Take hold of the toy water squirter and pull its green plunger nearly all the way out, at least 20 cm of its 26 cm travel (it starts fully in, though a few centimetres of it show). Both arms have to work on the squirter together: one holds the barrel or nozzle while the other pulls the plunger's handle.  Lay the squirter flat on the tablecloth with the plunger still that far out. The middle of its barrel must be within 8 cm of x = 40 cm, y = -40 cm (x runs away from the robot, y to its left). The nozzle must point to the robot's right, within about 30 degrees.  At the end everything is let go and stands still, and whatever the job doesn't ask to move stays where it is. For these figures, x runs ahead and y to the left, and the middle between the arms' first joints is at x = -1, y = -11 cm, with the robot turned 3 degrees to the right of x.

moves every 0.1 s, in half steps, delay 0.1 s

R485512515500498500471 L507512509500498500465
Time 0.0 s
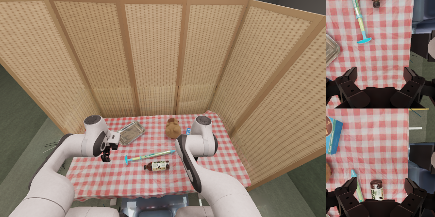C546 R546702345501600500500500400085e545617227 L421702343500600499499499400085e421618225

R470524528500496500471 L513522515500496500465
R451538545500494500472 L520538526500494500466
R434554555498494502487 L528554530500492500480
R427562561496496502500 L534566532498492500495
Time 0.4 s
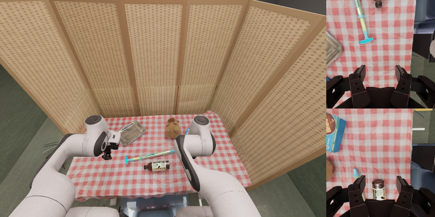C546 R544703348502600502502502400056e545616229 L421703345499600500500500400053e421617227

R425568565494496504500 L538574531496490498500
R427568565494496504500 L538576531496490498500
R429568565496496504500 L538574529496490496500
R429570563496496504500 L538576529498490496500
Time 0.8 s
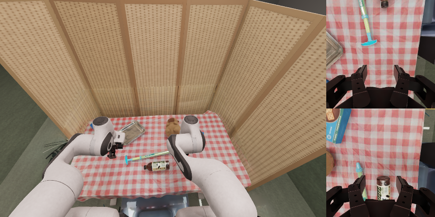C546 R535712356503600502507502400056e545612241 L425711350498600500504500400050e422614234

R429572561496496504500 L536578527498490496500
R432572557496496506500 L536578525498490496500
R434574557496496506500 L536582523498488496500
R436578556496496504500 L534584523498488498500
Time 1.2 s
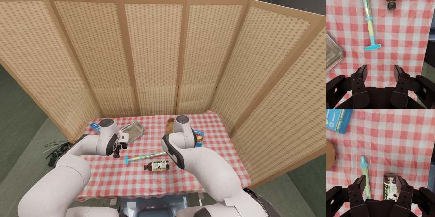C546 R527721363502600502511502401056e544610255 L428720354499600501507501400050e422611244

R436580554496496504500 L534586523498488498500
R438586552496496504500 L533590520498488498500
R442590550496496504500 L531594518498488496500
R447590546498496502500 L529594516498488496500
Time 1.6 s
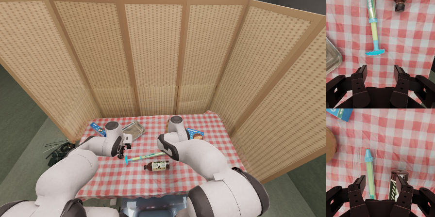C546 R519731370501600501515501401056e542610269 L431731358499600501512501401050e423610254

R453590543498496502500 L527594514496488496500
R461586537498494500500 L525588512496490498500
R468576534 L523580510498490498500
R474564528 L519568509498492498500
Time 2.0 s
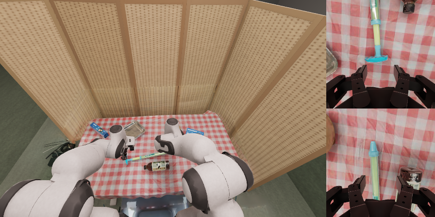C546 R513743375499600500518500402056e540612282 L434743360499600500516501401050e423610266

R478552525500496498500 L516556507498492498500
R482544521 L512546507498494500500
R487538517 L512538507500494500500
R489534515 L512532507
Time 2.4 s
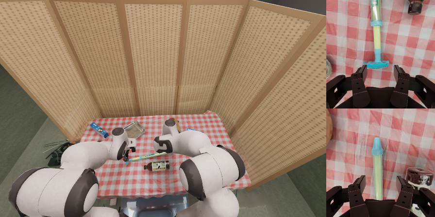C546 R510750377499600500519500402056e539615289 L435750361500600500519500402050e424610274

R489530513500498496500 L510530507
R489530511 L508530507
R489530511 L508530507500496500500
R489530511500498498500 L508530507
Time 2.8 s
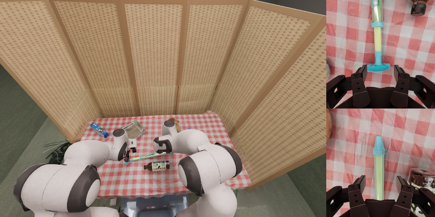C546 R509753378499600500520500402056e539616292 L436753361501600500520500402050e424611277

R491524511 L506524504
R493520510 L506520504
R495514510 L506514504
R495512508 L506512504
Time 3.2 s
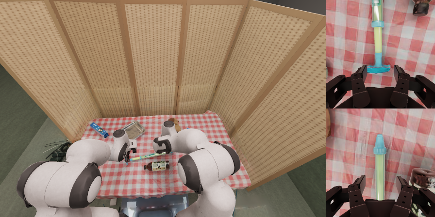C546 R509755379499600499521499402056e538617294 L436755361501600500521500402050e424611279

R495512508 L506510504
R496512506 L506510504
R496512506 L504510504
R496510504 L502510504
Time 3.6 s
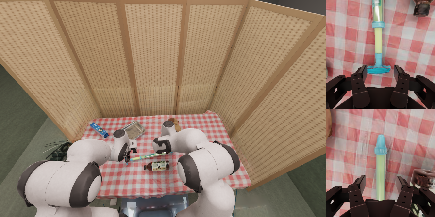C546 R509755379499600500522500402056e538617295 L436755362501600501521500402050e424612279

R498506502 L502506502
hold
hold
R502496500
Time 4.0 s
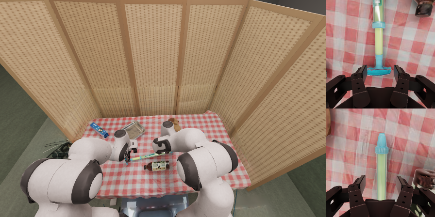C546 R508757379500600499521499402056e538618297 L437756362501600500521500402050e424612281

R502496500 L498496498
R502496498
R502496498
R502498498
R502498498
R502498498
R502498498
R502518498 L498518500
R500534496 L496534502
R500538496 L496538502
R500548496 L496550500
R500550496 L496554498
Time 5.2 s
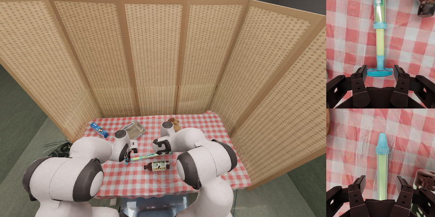C546 R508758380500600500521500402056e538619298 L437758363500600501521501402050e424613283

R500548498 L494552500
R500544498 L494546500
R498536500 L494540502
R498532500 L496534502
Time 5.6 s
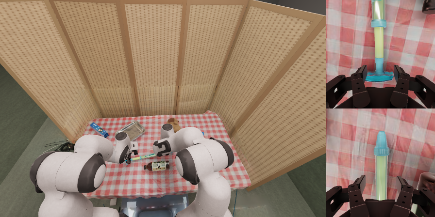C546 R508764379500600500521500402056e537621302 L437764362500600501521501402050e424614289

R498528502 L496530504
R500528502 L498530504
R500528502 L498530504
R500524502 L498526504
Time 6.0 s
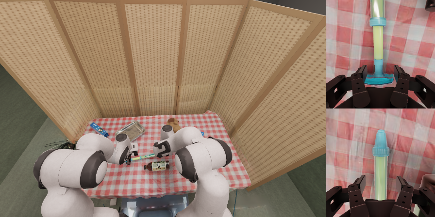C546 R508767379500600500521500402056e537622304 L437767362500600501521501402050e424615292

R500518502 L498520506
R500514504 L498516506
R498510504 L498512506
R498508504 L497512508
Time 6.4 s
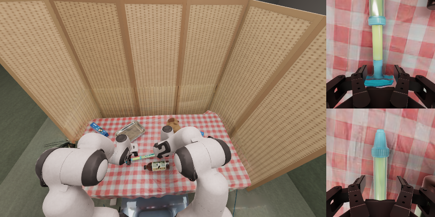C546 R508769379500600499521499402056e537623305 L437768362501600501521500402050e424616293

R498508504 L497512508
R500508504 L498510506
R500508504 L500508504
R500506504 L502506502
R500502504
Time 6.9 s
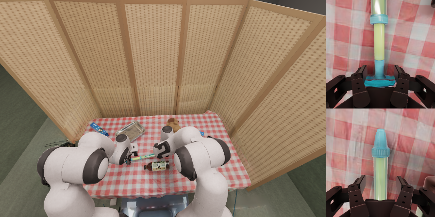C546 R508769379500600500521500402056e536623305 L436770362501600500521500402050e424617295

hold
hold
hold
hold
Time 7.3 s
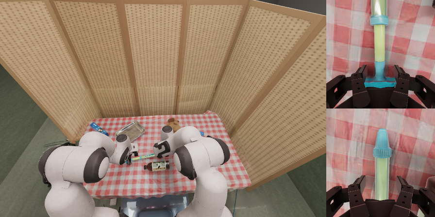C546 R508770380500600500521500402056e536624306 L437770363501600500521500402050e424617295

hold
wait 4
R500498496500502500460 L498496500500502500460
R500498496500502500460 L498496500500502500460
R500498496500502500460 L498496500500502500460
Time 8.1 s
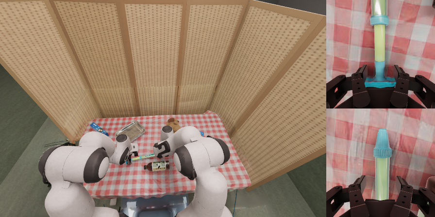C546 R508770380500600500521500402047e536624306 L437770363501600500521500402042e424617295

R500498496500500500460 L498496500500500500465
R500498496500500500474 L498496500500500500479
R500500496500500500476 L500498498498502500482
R500500496500500500476 L500498498498502500482
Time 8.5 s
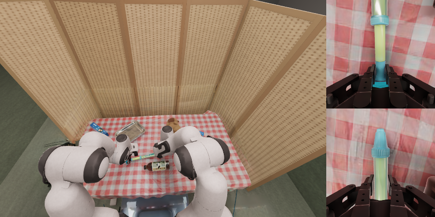C546 R508770380500600500521500402024e536623306 L436770363501600500521500402018e424617295

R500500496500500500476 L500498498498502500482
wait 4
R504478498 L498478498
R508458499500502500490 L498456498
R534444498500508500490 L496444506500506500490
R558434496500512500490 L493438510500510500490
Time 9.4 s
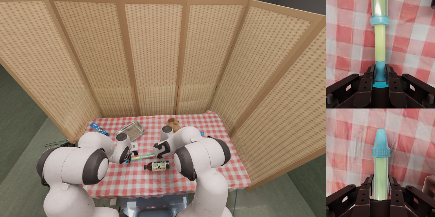C546 R508768379500600500521500402024e537622304 L436767363500600500520500402018e424616293

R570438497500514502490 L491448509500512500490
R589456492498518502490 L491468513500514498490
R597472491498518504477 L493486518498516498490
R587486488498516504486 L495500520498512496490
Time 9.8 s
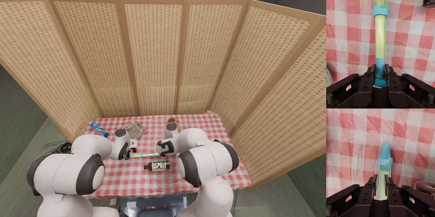C546 R518761379502600501513501401008e539618298 L434759366499600500512501401017e424614287

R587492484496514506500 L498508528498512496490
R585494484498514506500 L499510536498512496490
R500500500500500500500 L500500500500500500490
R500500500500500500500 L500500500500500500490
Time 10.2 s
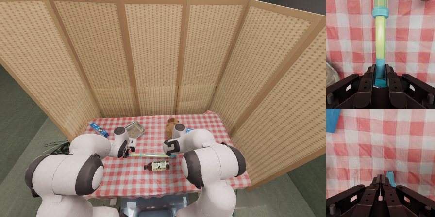C546 R531761377502600500504500400001e542617296 L433757368498600500504500400017e423613286

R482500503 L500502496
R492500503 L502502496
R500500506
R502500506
